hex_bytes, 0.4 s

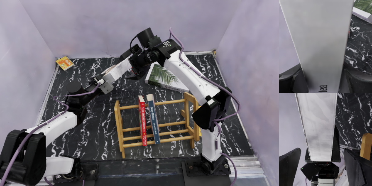R -78 542 489, -63 70 33, 53 70 -48, 72. L -168 613 502, 64 4 77, 54 70 -48, 41. Camera 830, -1 83 56, 100 2 0

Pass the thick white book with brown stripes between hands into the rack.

7FC7F37FB8008008003A680680780880480C7EEA8B
